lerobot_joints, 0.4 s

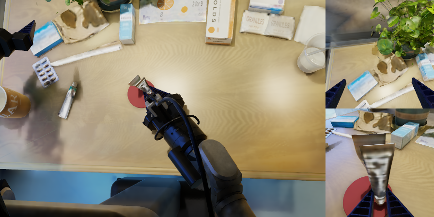R joints 9 -25 33 -91 46 -10 -37, 313 -53 40, 72 61 -34, 65 -76 0, 20. L joints -8 9 8 -138 14 84 93, 436 229 264, 80 -10 -59, -13 -99 -1, 103. Camera 154 -207 846, 13 13 -98, 1 -99 -13
{"right_j1.pos": 9.1, "right_j2.pos": -24.5, "right_j3.pos": 33.4, "right_j4.pos": -90.5, "right_j5.pos": 46.5, "right_j6.pos": -10.3, "right_j7.pos": -36.8, "right_grip.pos": 19, "left_j1.pos": -7.6, "left_j2.pos": 8.7, "left_j3.pos": 7.9, "left_j4.pos": -137.9, "left_j5.pos": 13.8, "left_j6.pos": 84.1, "left_j7.pos": 92.6, "left_grip.pos": 100}

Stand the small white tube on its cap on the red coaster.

{"right_j1.pos": 9.3, "right_j2.pos": -24.3, "right_j3.pos": 33.2, "right_j4.pos": -90.2, "right_j5.pos": 46.8, "right_j6.pos": -10.4, "right_j7.pos": -37.2, "right_grip.pos": 34, "left_j1.pos": -7.6, "left_j2.pos": 8.7, "left_j3.pos": 7.9, "left_j4.pos": -137.9, "left_j5.pos": 13.8, "left_j6.pos": 84.1, "left_j7.pos": 92.6, "left_grip.pos": 100}
